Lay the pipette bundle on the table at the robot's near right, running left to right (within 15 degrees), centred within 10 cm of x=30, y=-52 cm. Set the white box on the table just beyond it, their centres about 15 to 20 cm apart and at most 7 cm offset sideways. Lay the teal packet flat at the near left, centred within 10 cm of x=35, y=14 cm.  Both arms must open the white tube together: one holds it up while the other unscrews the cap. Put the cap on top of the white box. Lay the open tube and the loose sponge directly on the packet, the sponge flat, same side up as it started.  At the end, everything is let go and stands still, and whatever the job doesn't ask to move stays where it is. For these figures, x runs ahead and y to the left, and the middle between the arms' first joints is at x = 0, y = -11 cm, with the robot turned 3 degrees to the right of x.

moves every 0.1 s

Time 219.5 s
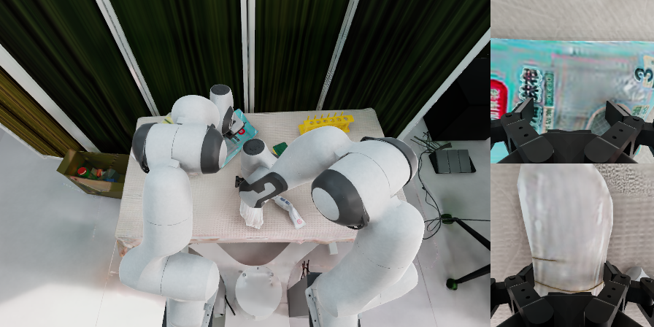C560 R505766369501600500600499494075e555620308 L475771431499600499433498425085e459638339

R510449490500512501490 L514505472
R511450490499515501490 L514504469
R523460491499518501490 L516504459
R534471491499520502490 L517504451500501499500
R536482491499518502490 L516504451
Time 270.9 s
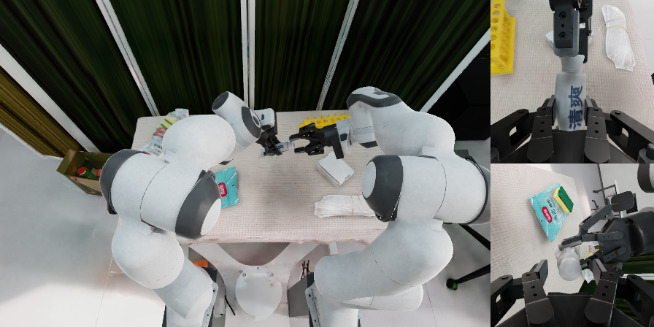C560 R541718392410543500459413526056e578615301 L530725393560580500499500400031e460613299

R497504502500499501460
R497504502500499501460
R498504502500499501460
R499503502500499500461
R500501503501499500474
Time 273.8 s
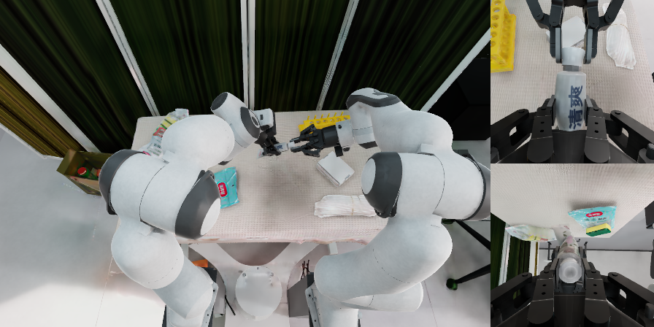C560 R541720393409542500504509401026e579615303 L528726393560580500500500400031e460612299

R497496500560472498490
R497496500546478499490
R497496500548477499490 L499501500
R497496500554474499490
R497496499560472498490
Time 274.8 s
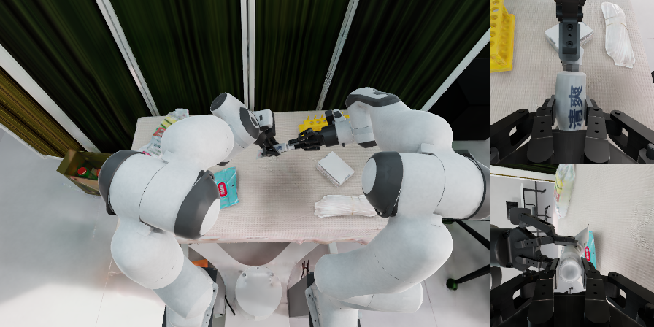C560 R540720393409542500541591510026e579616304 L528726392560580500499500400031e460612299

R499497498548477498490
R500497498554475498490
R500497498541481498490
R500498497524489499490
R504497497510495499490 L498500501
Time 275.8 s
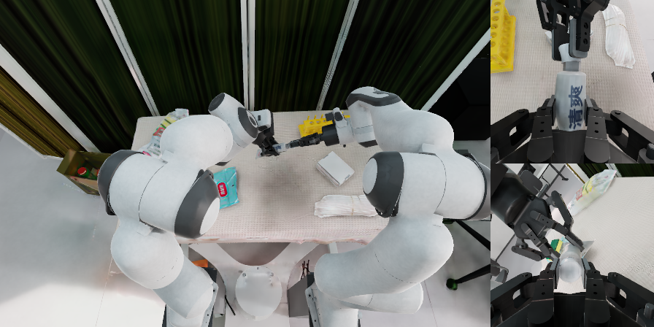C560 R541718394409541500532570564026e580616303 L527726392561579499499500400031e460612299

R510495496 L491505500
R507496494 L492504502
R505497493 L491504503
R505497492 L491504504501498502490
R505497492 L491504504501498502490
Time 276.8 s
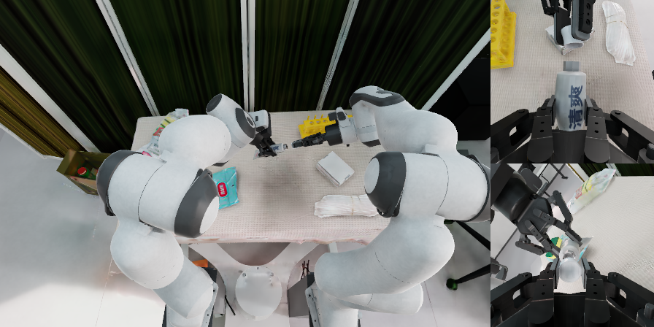C560 R543718393409542499532570564026e580615303 L525727393560580500500500400031e459612299

R499497498
R499499498
R499500498
R499501498
R499501498
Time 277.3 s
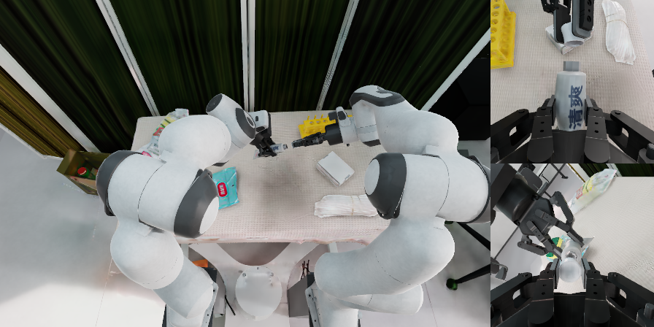C560 R543717393409542499532570564026e580615302 L525727393560580500499500400031e459612299

hold
hold
hold
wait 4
R515503501500500494490
R530506501500500489490
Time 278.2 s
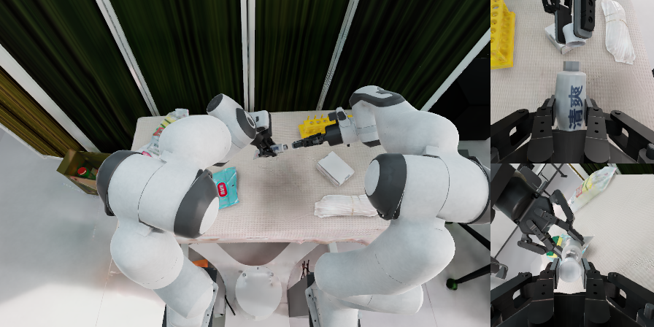C560 R544718392410544499533569564026e580615301 L525727392560580500499501400031e459612299

R529505502501500490490
R534508504501501486490
R536515505501501482490
R535519506500501480490 L487506496500501503490
R532519505500500480490 L474512491501502506490
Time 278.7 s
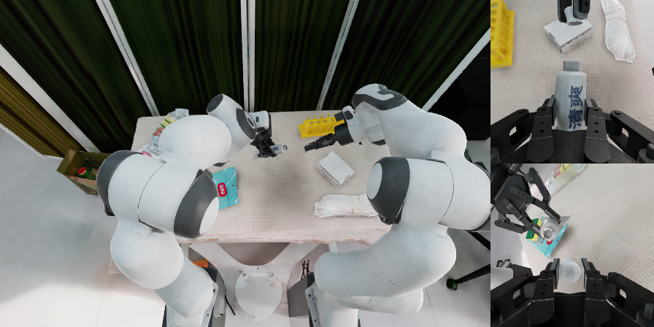C560 R557723392421562499547561564026e580614299 L524728392558581500498501400031e459612299

R529518505500500482490 L463516487501503508490
R527518504500500482490 L457517482502505510490
R526518504500500483490 L456515479502506511490
R525518503500500483490 L456514477502506512490
R525518502500500483490 L457513476502506513490
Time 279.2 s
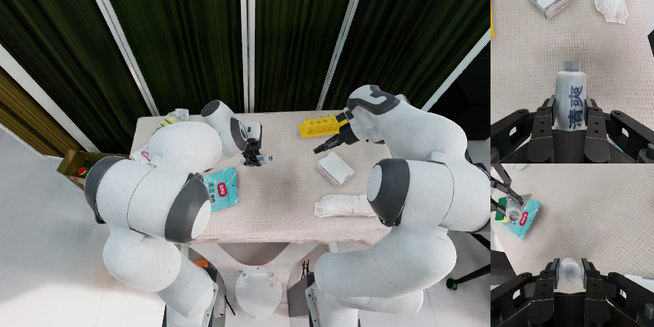C560 R568729393437578499560549564026e580613298 L509736385544590498490502401031e455611295

R526518501500500482490 L457514476502506513490
R526518501500500482490 L457514476502506513490
R526518500500500483490 L457515476503506513490
R526518500500500483490 L457515477503506513490
R526518500500500483490 L457515476502506512490
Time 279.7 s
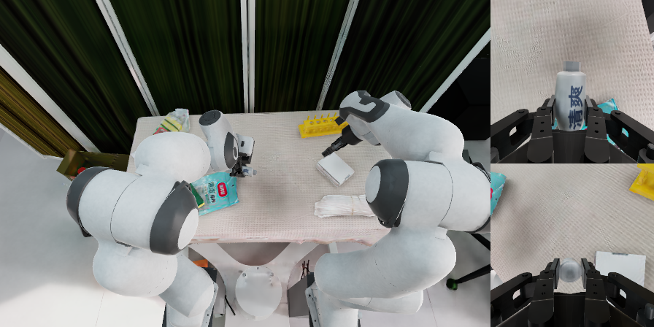C560 R578735394456590499569534564026e579613298 L493742376526597498480503402031e451610290

R526519500500500483490 L457514476502506512490
R526519500500499483490 L457514476502506513490
R526520500500499483490 L458514476503506513490
R530523501500500480490 L468519485502506512490
R534527502500500478490 L477523494502505510490
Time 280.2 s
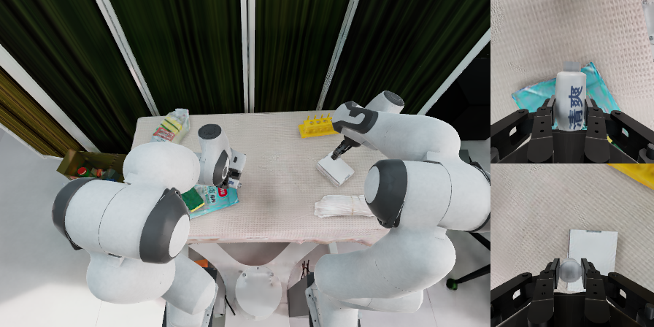C560 R589740394479598500575516564026e578613298 L479749368509600499471502404031e448609286

R527537507500500478490 L484525499501504509490
R519546512499500480490 L487527501501503509490
R509542512499500486490 L489525502500502507490
R504540511499499493490 L492527503499501505490
R504535508499499497490 L493528504498500503490
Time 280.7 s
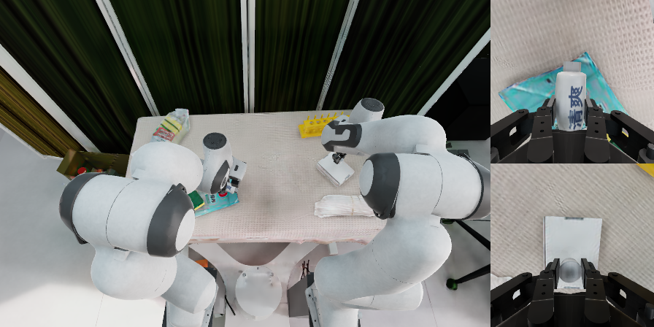C560 R594751395498600500577501564026e578616304 L477754367502600502467503406031e450609289

R506530507 L493528505498499502490
R507527506 L494528505498499502490
R506524507 L495526505497499502490
R505522507 L495523505497499501490
R504520502 L495519501497499501490
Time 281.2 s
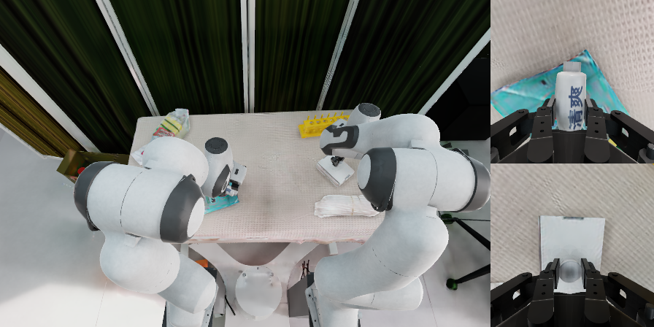C560 R594756395499600500577501564026e579617307 L476760366500600502467502406031e453611295

R503518497 L494517497
R503516497 L494514498
R503514498 L494512499
R504512500499499499530 L495511501498499500527
R504511502500499499530 L495510503498499500527
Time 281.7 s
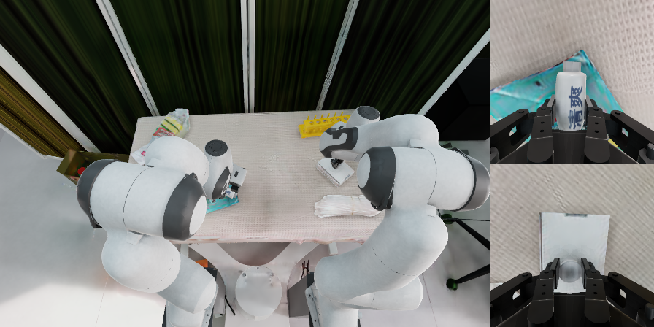C560 R594758394499600500577501564030e579618308 L475762365500600501468501405035e454611296

R503510503500499499530 L496509503498500500527
R502509503500499499522 L497507503499501501519
R501506502499500499509 L499505504499501501507
R500502503 L501502504
R500499503 L501500503
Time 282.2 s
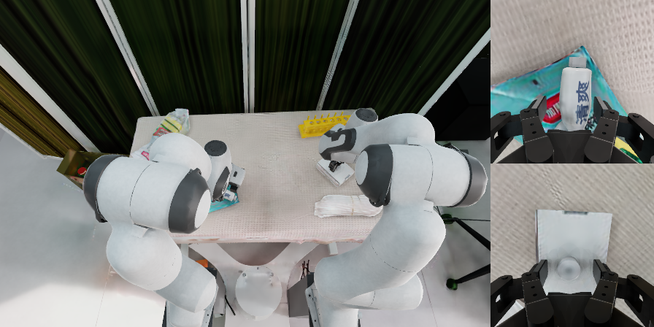C560 R595761394500600500576500565056e579619310 L474764366500600500468500405057e455612299

R500497504 L500499502
R501497502
L499498499
L499499498
R500500497 L499499498
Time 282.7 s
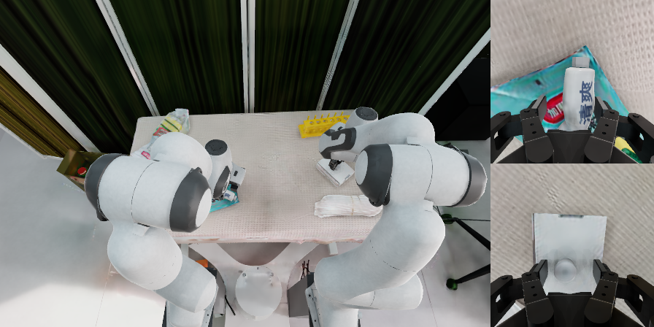C560 R595760395500600500577499564056e579619311 L475764366500600500467500406057e455612299

R499500497 L499499498
R499500498 L499499498
R500495500 L500494499
R500490502 L500490500
R499472496 L498471495
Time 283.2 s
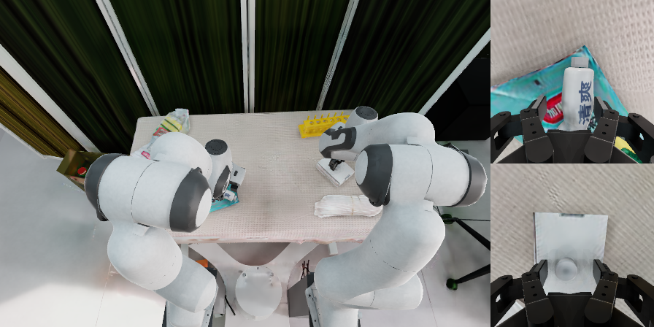C560 R595760395500600499577500564056e579619310 L475764366499600499467499406057e455612298

R498456490 L497453490
R498442493501499500529 L497439490501500499527
R499434498502499500529 L497431491503498499527
R499432499502500500528 L499430497503498499525
R499435497502500500516 L501433501503497500513
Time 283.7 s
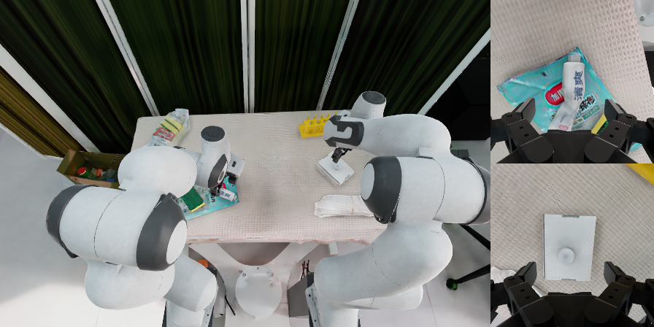C560 R595742396500600499577500564083e577614300 L474746365501600498465498406084e446609282

R499455495 L501453501503497500500
R499474494 L500472500503498501500
R499489493 L499488498502498502500
R499497493 L498496496501498502500
R499499494 L498498496501498502500
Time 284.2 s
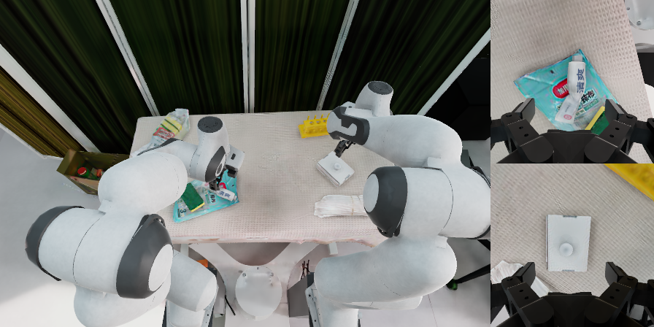C560 R595733396501600500577500564085e577612294 L475737367502600499465500406084e442609274

R499499494 L498498496501497502500
R499499494 L498498496501498502500
R499498495 L499498496
R499497496 L499497497
R499496498 L499497497
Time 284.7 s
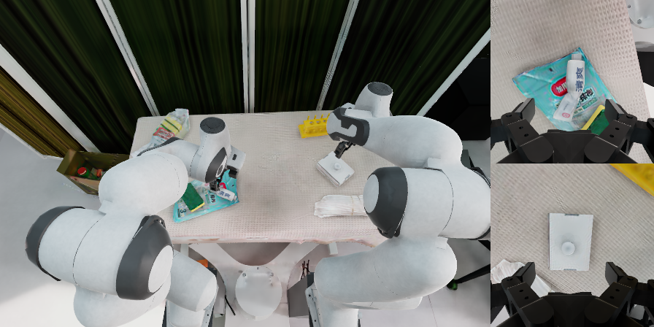C560 R595733395500600499577500564085e577612293 L475737366499600500467500406084e442609274

R500497499 L499497498
R500498499 L499498499
hold
hold
hold
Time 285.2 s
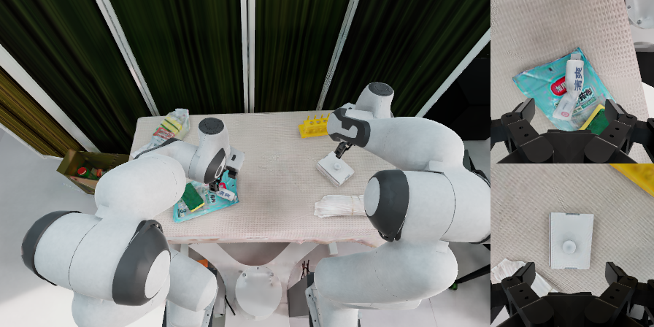C560 R595732394501600500577500564085e576611292 L474736366500600500467500405084e441609272

R500501502
R500501502
R500501502
R500501502
R500501502
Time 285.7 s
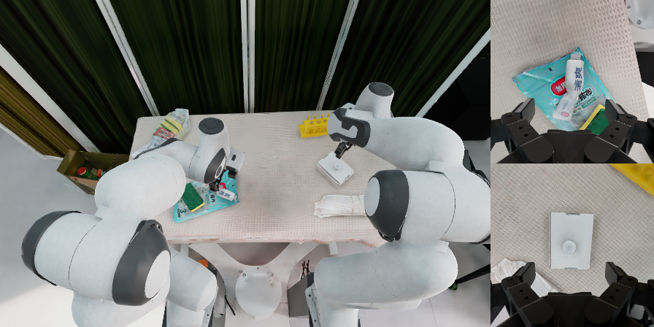C560 R595732394501600500577500564085e576611292 L474736366500600500467500405084e441609272

R500501502
R500501502
hold
hold
hold
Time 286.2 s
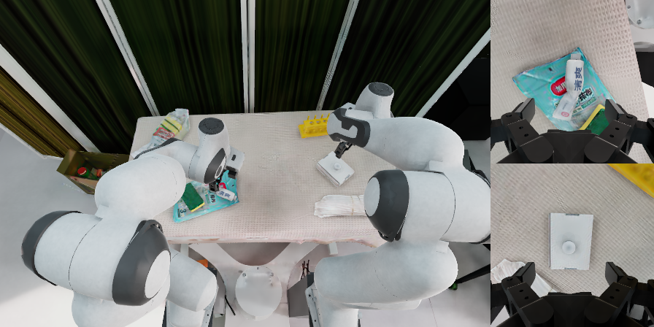C560 R595732394501600500577499564085e576611292 L474736366500600500467500405084e441609272

done
